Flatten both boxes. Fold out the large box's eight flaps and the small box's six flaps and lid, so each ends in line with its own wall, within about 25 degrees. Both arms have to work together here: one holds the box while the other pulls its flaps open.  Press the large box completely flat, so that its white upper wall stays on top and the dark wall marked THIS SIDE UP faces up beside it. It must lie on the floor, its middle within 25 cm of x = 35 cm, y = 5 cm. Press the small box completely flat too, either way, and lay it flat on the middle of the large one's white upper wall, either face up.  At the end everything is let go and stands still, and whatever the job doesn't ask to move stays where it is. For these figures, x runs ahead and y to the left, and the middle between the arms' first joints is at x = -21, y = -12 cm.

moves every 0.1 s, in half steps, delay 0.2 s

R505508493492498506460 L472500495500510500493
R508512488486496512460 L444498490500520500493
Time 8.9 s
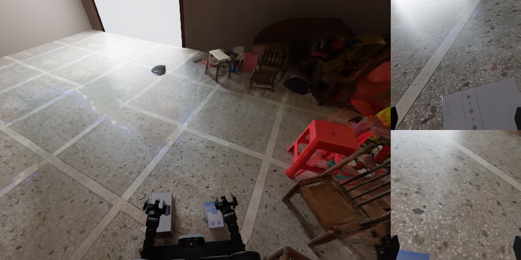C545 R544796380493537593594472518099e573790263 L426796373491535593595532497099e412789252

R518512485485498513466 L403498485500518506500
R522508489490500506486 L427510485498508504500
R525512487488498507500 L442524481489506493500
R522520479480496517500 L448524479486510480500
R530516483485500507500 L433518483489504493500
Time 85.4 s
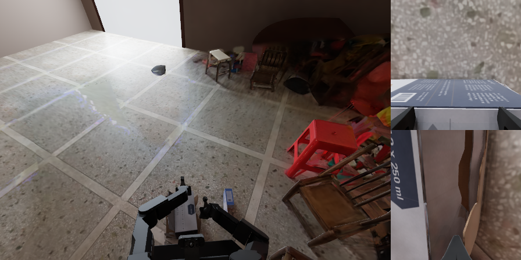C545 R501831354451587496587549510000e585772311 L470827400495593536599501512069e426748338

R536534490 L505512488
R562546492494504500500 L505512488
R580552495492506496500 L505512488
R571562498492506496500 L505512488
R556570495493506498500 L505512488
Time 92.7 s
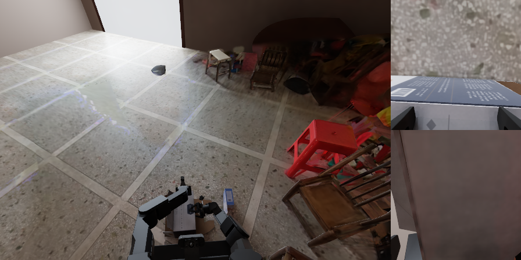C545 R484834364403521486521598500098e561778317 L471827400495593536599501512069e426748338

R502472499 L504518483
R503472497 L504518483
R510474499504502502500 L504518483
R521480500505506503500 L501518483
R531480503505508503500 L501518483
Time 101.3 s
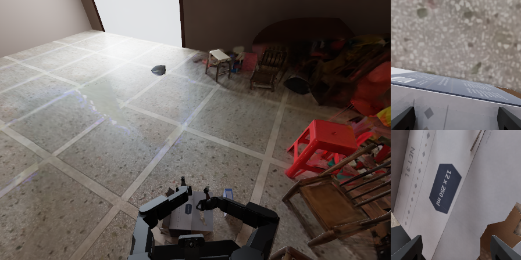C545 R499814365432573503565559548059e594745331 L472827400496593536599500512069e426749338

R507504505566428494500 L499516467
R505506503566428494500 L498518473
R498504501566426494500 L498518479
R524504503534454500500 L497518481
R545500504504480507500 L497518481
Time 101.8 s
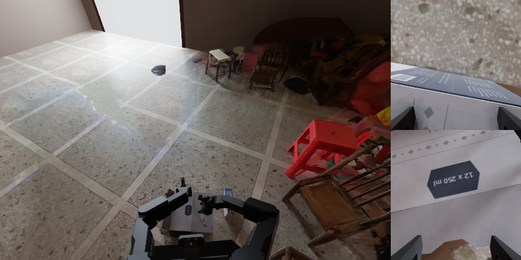C545 R502816365433575504510503599059e593738335 L471827398495593536599500513069e425749337

R559508511501492504500 L497518481
R577514514501494502500 L497518481
R573512509501490504500 L497518481
R563512510501492502500 L497518481
R561522501500490503500 L497518481
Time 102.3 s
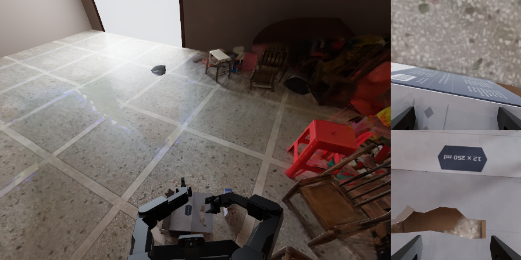C545 R515816365427568495494502600059e596734335 L471827398495593536599500513069e425749337

R558532488499486508500 L497518481
R552538487498490504500 L497518481
R549550480497490503500 L497518481
R542560470496486508500 L497518481
R533566464494488505500 L497518481
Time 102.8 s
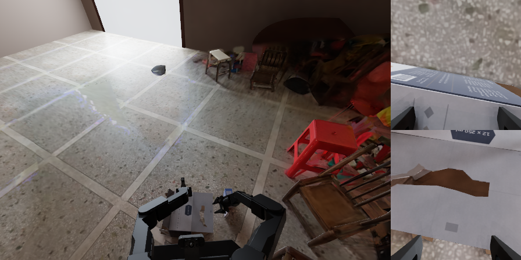C545 R529820366423563488483498599059e596734335 L471827398495593536599500513069e425749337

R505578469493486504500 L497518481
R478580480493480511500 L497518481
R470576486495480510500 L497518481
R460550487494476505500 L497518481
R448522491494470508500 L497518481
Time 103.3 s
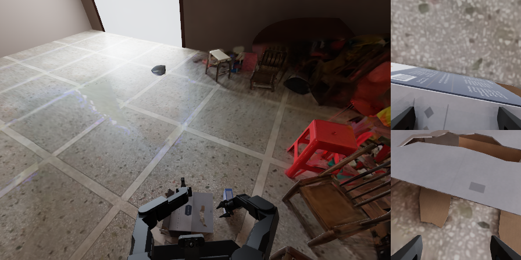C545 R533834362420555475470499595059e588739338 L471827398495593536599500513069e425749337

R447478493496478508500 L497518481
R459446492498486504500 L497518481
R480416488498490510500 L497518481
R488442489499494508500 L497518481
R472448479496492508500 L497518481
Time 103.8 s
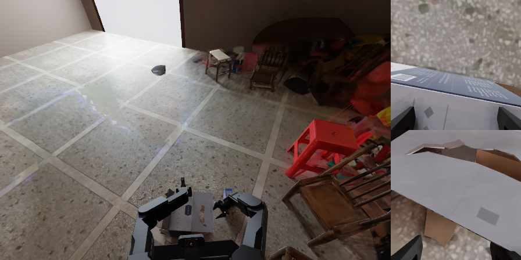C545 R528829360423551462457501590059e579740343 L471827398495593536599500513069e425749337

R455438475495490510500 L497518481
R448418481496488514500 L497518481
R438418489499490514500 L497516481
R434426490499490511500 L497518481
R441430489496488511500 L496518483
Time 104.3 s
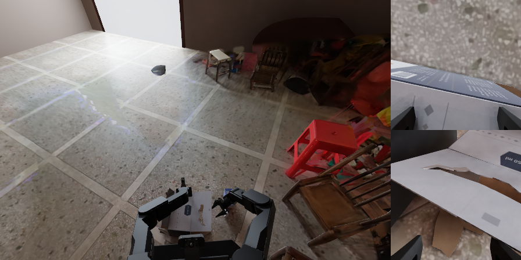C545 R522815358423547457453502588059e585731343 L472827398495593536599500512069e425749337

R457450492499490508500 L496518483
R443458491501494507500 L497516481
R428458480498494507500 L497516481
R417452476499490508500 L496518483
R435466482499490508500 L496518483
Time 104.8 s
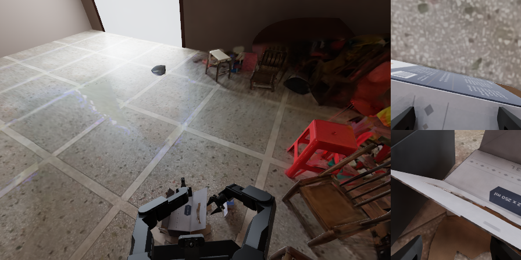C545 R513804357422544455451503587059e585726345 L472827398495593536599500512069e425749337

R447476484501490507500 L496516483
R462488485500494503500 L497516481
R473514484500494506500 L497516481
R486546483500492506500 L496518483
R495562481 L496518483
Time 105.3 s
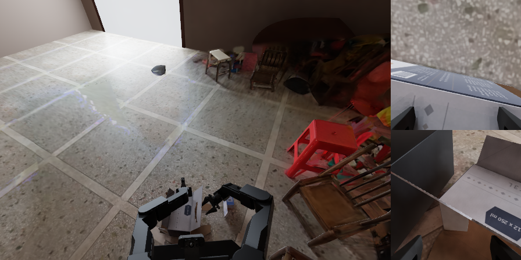C545 R506800356422541453449501586059e583727346 L472827398495593536599500512069e425749337

R499582474 L496518483
R498584476 L497516481
R492576478 L497516481
R485574476 L496516483
R479580478498498501500 L496518483
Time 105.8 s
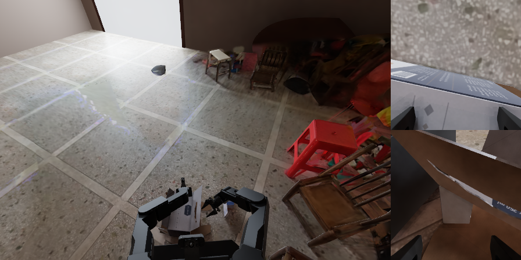C545 R508815355422541453448500586059e577734346 L472827398495593536599500512069e425749337

R477576475 L496518483
R473578471494496500500 L496516483
R472574476496496501500e425554495 L497516481
R469572479 L496516483
R478548477 L496518483
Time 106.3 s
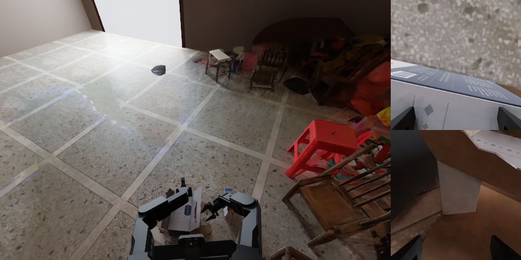C545 R506831354421539453448499586059e567744345 L472827398495593536599500512069e425749337

R473536478 L496518483
R468532480 L496518483
R458532475497494503500 L497516481
R460528468495494504500 L497516481
R470526473 L496516483
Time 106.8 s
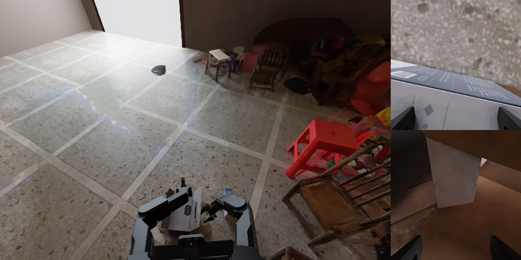C545 R502838353421539453448500586059e557750344 L472827398495593536599500512069e425749337

R476524478 L496518483
R473522478 L496518483
R470520473 L496518483
R468520472497496503500 L497516481
R474518472497496503500 L497516481
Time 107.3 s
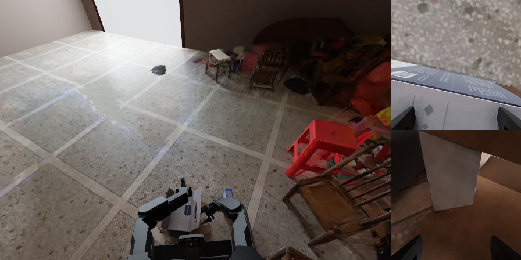C545 R499841352421539453449500586059e551754343 L472827398495593536599500512069e425749337

R478514474 L496516483
R481510477496494501500 L496518483
R482508479 L496518483
R479510478e491510492 L496518483
R483506477 L497516481
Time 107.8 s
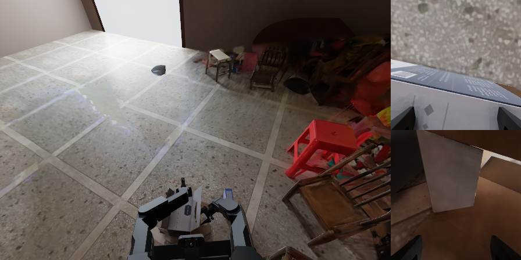C545 R498843352421538452448500586059e549755342 L472827398495593536599500512069e425749337

R487498490 L499516483
R493496498 L496518483
R494496500 L496516483
R496498501 L499516483
R496496501 L496518483
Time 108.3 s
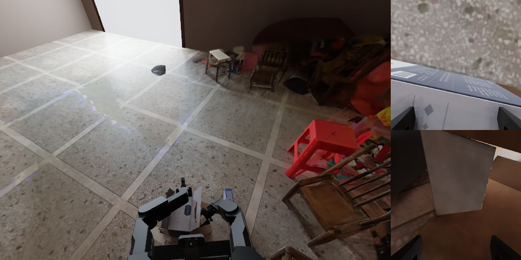C545 R497844349422538451447501585059e548757341 L472827398495593536599500512069e425749337

L496518483
L497516481
L499516483
L496518483
L496518483
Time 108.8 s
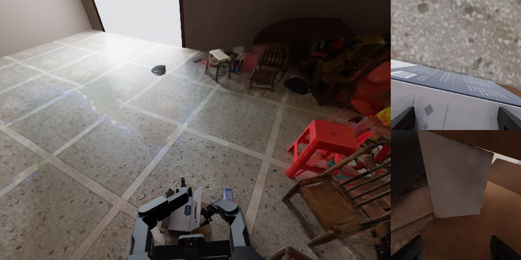C545 R496844349422537450447501585059e548757341 L472827398495593536599500512069e425749337

L497516481
R504502502 L497516481
L496516483
R503500503 L496518483
L496518483
R475506489500504500500 L496518483
R447510474 L497516481
R453502472 L497516481
R442506460497500505500 L496516483
R432510460498504504500 L496518483
R448502466497502505500 L496518483
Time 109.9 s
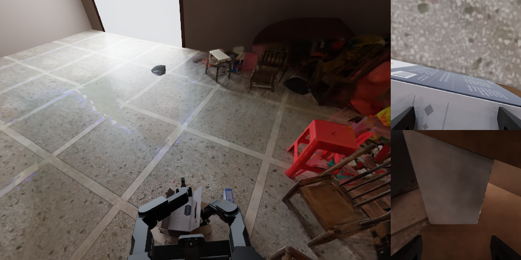C545 R490846347421541453449500586059e547758340 L472827398495593536599500512069e425749337

R468498475497498505500 L496516483
R487498490 L499516483
R499500483 L496516483
R504500471 L496518483
R528496471497496500500 L496518483
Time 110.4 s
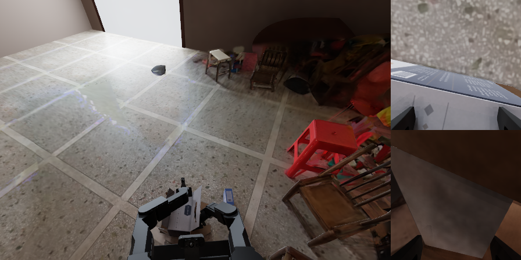C545 R484847343421540453449500586059e547759339 L472827398495593536599500512069e425749337

R555502482499492493500 L496516483
R564504486504488489500 L499516483
R560502475505484490500 L497516484
R551496473506486492500 L497516484
R549496472505486490500 L497516481
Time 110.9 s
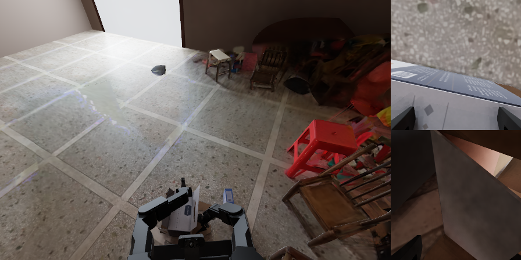C545 R493847338426543449444501583059e555758339 L472827397495593536599500512069e425749337

R544494465504484492500 L499516483
R537496463506486492500 L497516484
R529494457506486492500 L496516483
R526494450506486492500 L499516483
R528482492503496497500 L497516484
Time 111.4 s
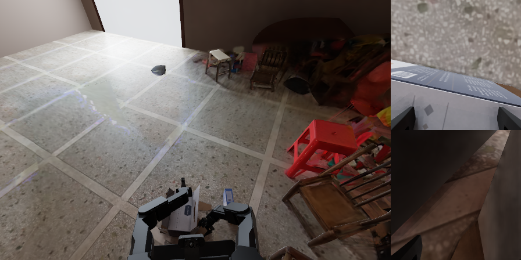C545 R501847330436552444435501576059e564754340 L472827397495593536599500512069e425749337

R537470534498506501500e524466513 L496516483
R543472563503510497500e523460518 L499516483
R535484567504522499500 L496516483
R521498559501536502500 L496516483
R515506552498542501500 L496516483
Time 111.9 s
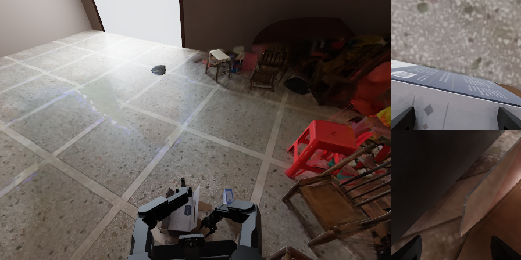C545 R506841335433552447438500579059e570750341 L472827397495593536599500512069e425749337

R515510542496540501500 L496518483
R515510540497540503500 L494518484
R515508545498540501500 L496516483
R516508544498540501500 L497516484
R513508544497540503500 L496516483
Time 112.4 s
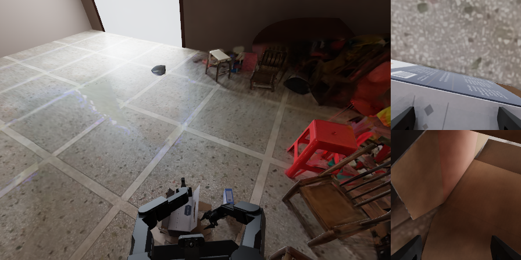C545 R506841347417549473469499595059e577752337 L472827397495593536599500512069e425749337

R511508541497540503500 L497516484
R511512541500540503500 L497516484
R505510537498540504500 L497516484
R503510534497540503500 L499516483
R498508535498538504500 L499516483
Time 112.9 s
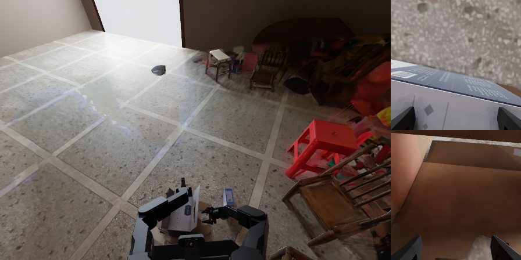C545 R505841360411546504504499600059e582756331 L472827397495593536599500512069e425749337

R494506534500538506500 L499516483
R486508533501536507500 L499516483
R476506528499536508500e486528483 L497516484
R476506512498520507500 L499516483
R467502501498512507500 L499516483
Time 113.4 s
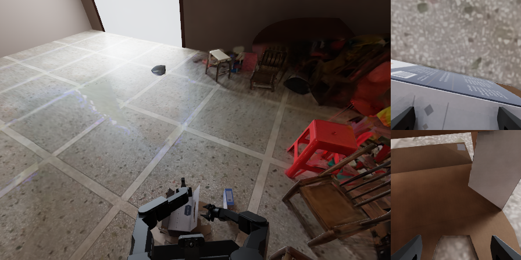C545 R505843373418543538542498591059e582762325 L472827397495593536599500512069e425749337

R475506513498520504500 L499516483
R473506512498522507500 L499516483
R476504499500512506500 L499516483
R477504498498508504500 L497516481
R483504504498510504500 L497516484
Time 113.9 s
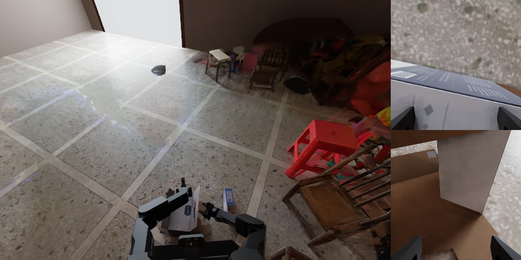C545 R501843377423540549553499585059e580765324 L472827397495593536599500512069e425749337

R482504507500512506500 L497516484
R481506503498512504500 L497516484
R487510503497514503500 L499516483
R485508504497512503500 L499516483
R486506499497508503500 L499516483
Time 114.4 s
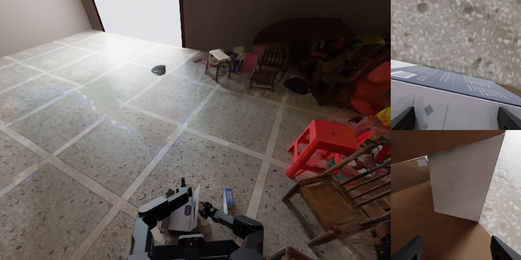C545 R499843380427538557561499579059e577767323 L472827397495593536599500512069e425749337

R489506496 L497516484
R495508491 L499516483
R495508491 L496516483
R495508491 L496516483
R494506492 L499516483
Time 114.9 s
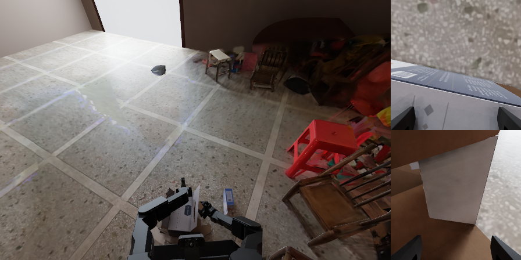C545 R498843381429538559564499577059e576768322 L472827397495593536599500512069e425749337

R493504495 L496516483
R495502497 L497516484
L496516483
L496516483
L497516484
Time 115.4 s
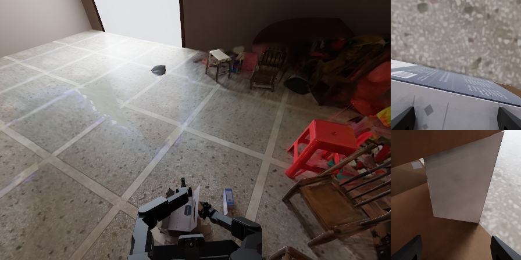C545 R497844380429538559564501577059e574769322 L472827397495593536599500512069e425749337

L494516484
L497516484
L497516484
R481506518500500500509 L499516483
R462512535500500500509 L499516483
R446508551503498500505 L499516483
R448500562 L497516481
R483496554505502496500 L499516483
R506498529 L496516483
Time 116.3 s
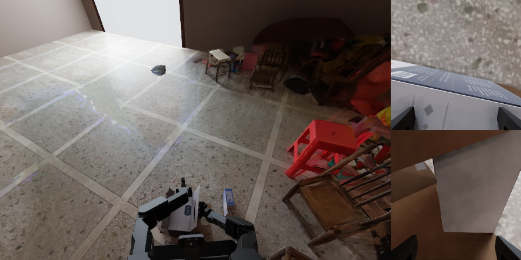C545 R486847386428537558564503577067e565771325 L472827397495593536599500512069e425749337

R524498522 L496516483
R531498531 L496516483
R557496528498510491500 L496516483
R579490522496518485500 L494516484
R578480512494518490500 L494518484
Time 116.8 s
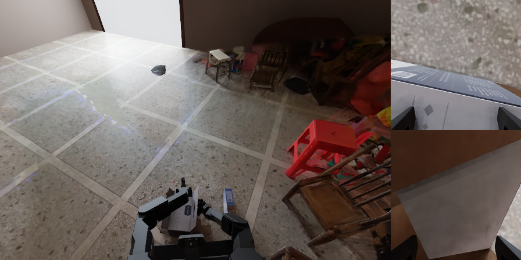C545 R490849389431542560566502575067e562770326 L472827397495593536599500512069e425749337

R583482524492522491500 L496518483
R569482536492520491500 L496516483
R559484539491518489500 L499516483
R550484547491518489500 L496516483
R549482558492520491500 L497516481
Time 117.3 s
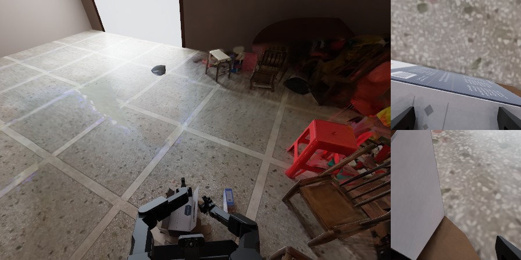C545 R505849392447555565579502562068e571768325 L472827397495593536599500512069e425750337

R539476574492520491500 L496516483
R527476582491520489500 L496516483
R533452530498508491500 L494478474
R540428469502494496500 L493438467
R538428452499480498500 L494440458500510497500
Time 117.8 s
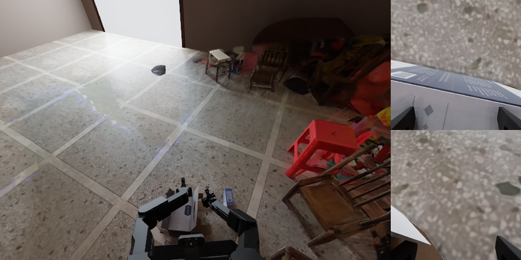C545 R513847402463567565588501548068e573765327 L472827395494594533599501513069e423749336

R529454457494476492500 L498448460506514495500
R504462471495474491500 L498458454506512498500
R489452478498470494500 L500464448506512498500
R502444493499472493500e532446523 L499472440505512496500
R523450499499478490500e534444521 L498476439502512496500
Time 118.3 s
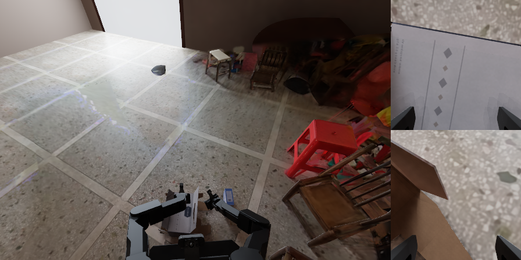C545 R515838390454573551577503564068e587758326 L469821379496595531600502507069e413749333

R520456493495478488500 L494474443503510497500
R513458484494476490500 L495472444506510498500
R510456487496476493500 L496474443505512496500
R514468498499486496500 L495476441503512497500
R518484509 L493474448506510498500
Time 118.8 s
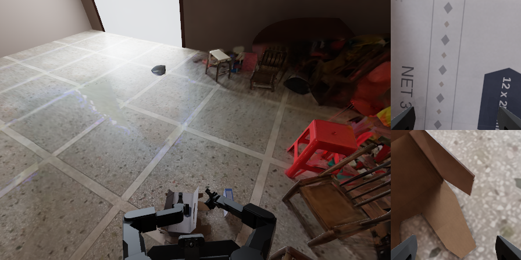C545 R516829386450579536562503579068e591749329 L468821360499596528600502499069e406751328

R515492506 L497476453505510496500
R515494506 L497478469503508497500
R516494507 L496486483506504498500
R516494507 L496492493507502496500
R515492508 L494500490
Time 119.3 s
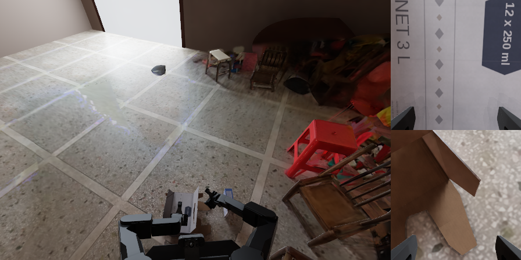C545 R516828386450579535560503580068e593747330 L467821347501596529600501493069e402754324

R508494506 L492494499
L495488507507502499500
L495488507506502500500
L494490505
L497490505506502498500e490506488
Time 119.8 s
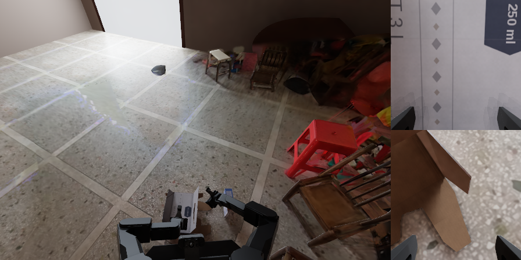C545 R518827387451579536561501580068e593746330 L466824342501596527600501492069e401757321

L495490504506502498500e488506486
L493492501
L496482517
L497480521506498498500
L497480521506498498500
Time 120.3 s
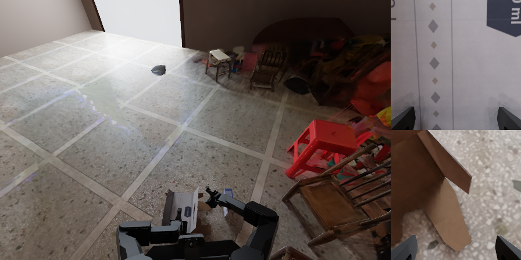C545 R518827387451579536560501580068e593746330 L466826339501596527600502490069e400759319

L497480521506498498500
L497480521506498498500
L496484519
L497488515
L500490513
L501492510
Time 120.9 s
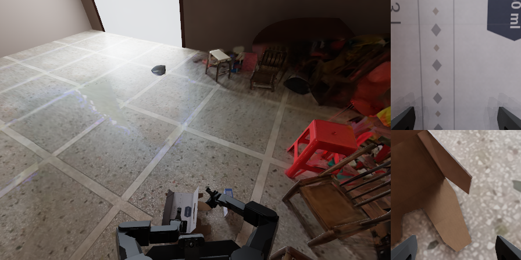C545 R518827387451579536560501580068e593746330 L465825340502596528600501491069e400759319

L501496504
hold
hold
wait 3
R500500500500500500460 L499514496
R500500500500500500460 L499528493
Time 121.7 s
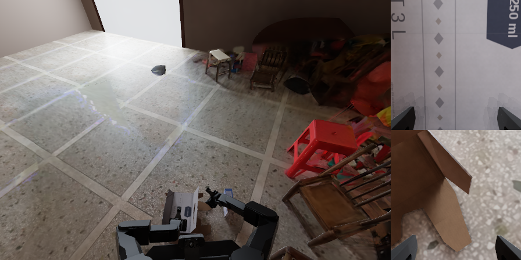C545 R518827387451579536560501580068e593746330 L466824341502596529600501491069e400758319

R502500499500500500460 L497534487
R500500500500500500468 L493536480
R500500500500500500483 L497526505
L496516532
L497518558503498503500
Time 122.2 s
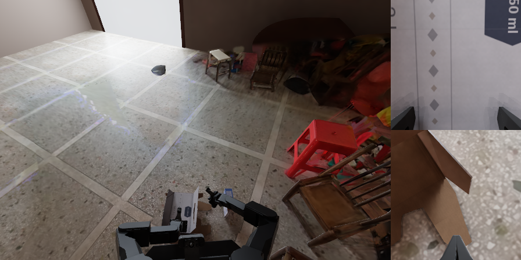C545 R518827387451579536560501580000e593746330 L467827341504595530599499490069e400759318

L499522574504498505500
L498526569502496506500
L499536567501496504500
L497544565503496503500
L496548564501496504500
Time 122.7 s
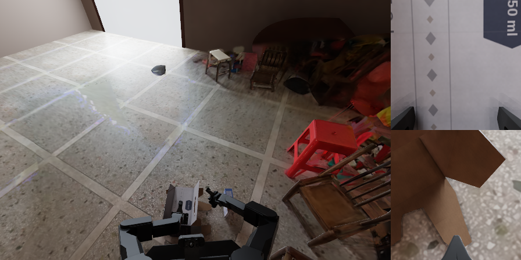C545 R518827387451579536560501580000e593746330 L468829357505594533599499489069e403758321

L495556556501496504500
L494562555501496504500e538524502
L493566548501494504500
L490576537501494504500
L489588525500496506500
